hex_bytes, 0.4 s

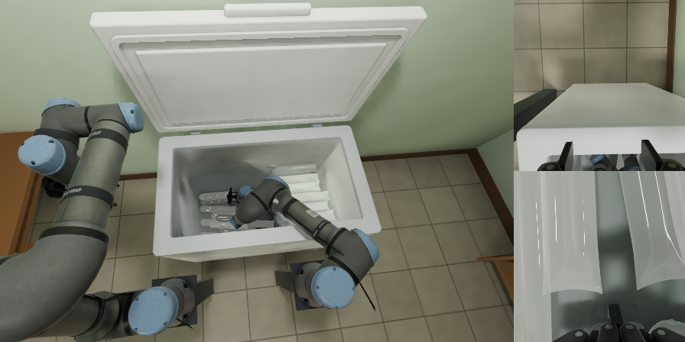R -41 1655 428, -13 99 -3, 5 3 100, 1. L -434 778 228, 0 100 0, -10 0 99, 64. Camera 1688, 5 92 39, 100 -5 0

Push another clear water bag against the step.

84C7FC760800800800FDF800800800800800800457
